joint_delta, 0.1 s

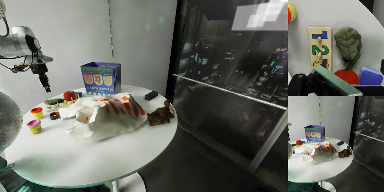R joints 56 32 -8 -94 -1 125 79, 455 509 105, 6 -4 -100, 49 87 0, 88. Camera 33 -321 426, 84 33 -43, 39 -92 4

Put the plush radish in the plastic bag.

R500500500501500498500498
